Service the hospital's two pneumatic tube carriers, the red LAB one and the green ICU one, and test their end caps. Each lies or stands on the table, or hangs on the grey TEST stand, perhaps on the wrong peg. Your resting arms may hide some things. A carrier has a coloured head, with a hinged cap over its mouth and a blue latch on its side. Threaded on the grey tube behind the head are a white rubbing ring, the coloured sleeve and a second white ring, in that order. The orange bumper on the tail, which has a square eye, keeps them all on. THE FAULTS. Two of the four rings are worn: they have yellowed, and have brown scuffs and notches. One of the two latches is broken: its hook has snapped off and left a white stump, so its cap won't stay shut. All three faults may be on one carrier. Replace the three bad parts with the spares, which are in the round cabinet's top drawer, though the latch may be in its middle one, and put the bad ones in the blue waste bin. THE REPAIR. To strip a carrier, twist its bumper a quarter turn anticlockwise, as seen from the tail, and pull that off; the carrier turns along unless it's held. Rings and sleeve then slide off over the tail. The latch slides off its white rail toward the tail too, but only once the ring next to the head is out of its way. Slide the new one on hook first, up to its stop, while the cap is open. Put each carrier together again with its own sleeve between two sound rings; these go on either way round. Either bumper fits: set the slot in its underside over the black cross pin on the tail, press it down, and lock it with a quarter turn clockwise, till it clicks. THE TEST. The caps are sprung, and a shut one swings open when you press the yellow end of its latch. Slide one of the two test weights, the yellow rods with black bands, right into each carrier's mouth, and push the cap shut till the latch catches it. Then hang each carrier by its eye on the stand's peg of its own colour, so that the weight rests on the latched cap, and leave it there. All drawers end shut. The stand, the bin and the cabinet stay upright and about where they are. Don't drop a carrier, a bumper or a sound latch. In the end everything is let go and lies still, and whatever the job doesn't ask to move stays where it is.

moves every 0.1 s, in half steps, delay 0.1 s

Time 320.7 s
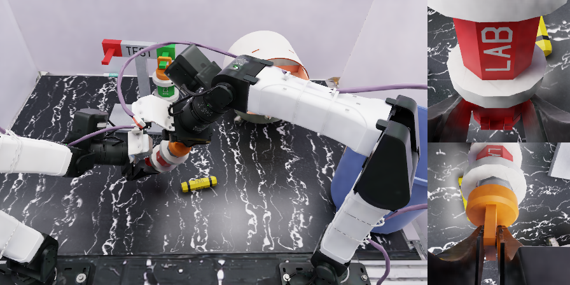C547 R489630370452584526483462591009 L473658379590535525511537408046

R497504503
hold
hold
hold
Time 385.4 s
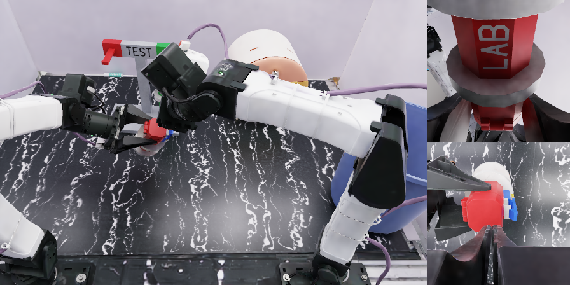C547 R479619377470563572594532511000 L472634381589543515506457590046

R496504501 L500506500
R496504501 L501504498
R496504501 L501502496
R496504501 L501502496
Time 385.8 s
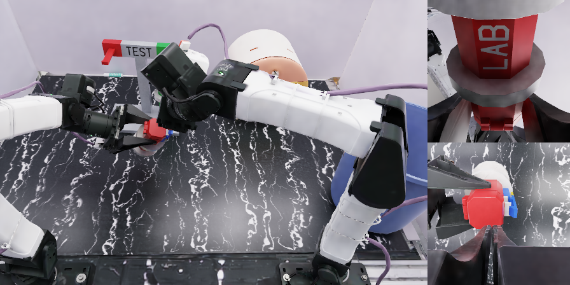C547 R479619377470563572594532511000 L471634381588544516505457590046

R496504501 L501502496
R496504501
R496504501
R496504501
R496504501
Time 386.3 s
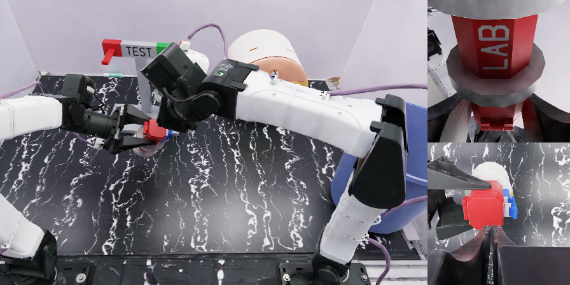C547 R479619377470563572594532511000 L471634381588544515505458590046

R496504501
R496504501500498500540 L498506501522502504490
R496504501500498500540 L495514505543504510490
R498504501500498500540 L491520512568506519490
R498506499500500500532 L490516522587506524490
